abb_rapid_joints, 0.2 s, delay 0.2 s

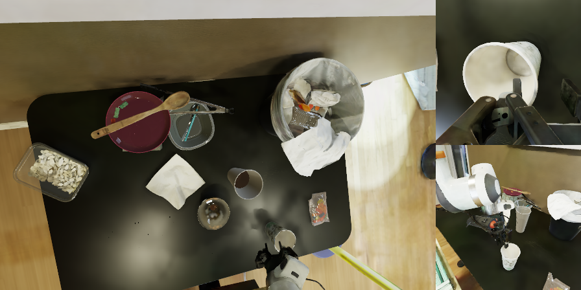R joints -33 9 -5 -155 -85 167 36, 329 -226 118, 6 -34 -94, -15 93 -34, 46. Camera 761 100 821, -6 -20 -98, -7 -98 21
MoveAbsJ [-32.6,8.8,-5.2,-154.8,-85.2,167.2,36.0], vmax, fine, tool0;
g_MoveTo 45.8;

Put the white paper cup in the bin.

MoveAbsJ [-32.8,14.3,-6.1,-150.9,-92.0,168.1,42.4], vmax, fine, tool0;
g_MoveTo 42.4;
